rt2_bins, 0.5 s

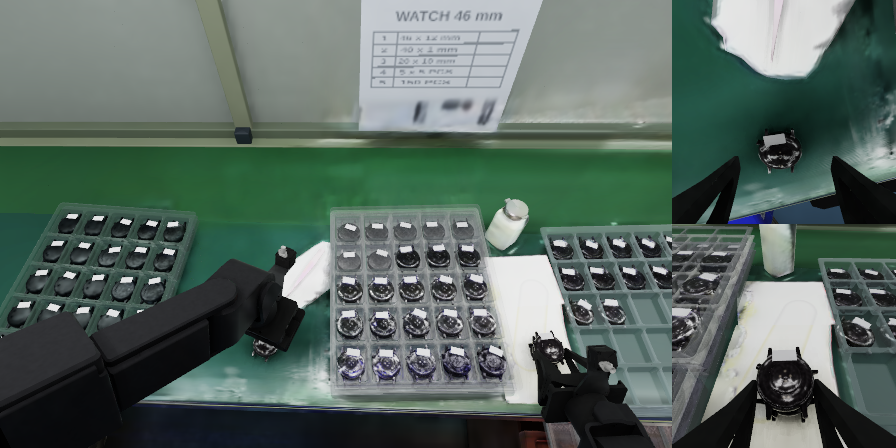R 475 -291 2, 87 6 -49, 7 -100 0, 44. L 510 162 10, 1 -2 -100, -37 -93 1, 71. Camera 287 28 670, 55 4 -84, 3 -100 -3

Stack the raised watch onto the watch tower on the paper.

0 128 128 128 128 128 128 158 128 128 128 128 128 128 73
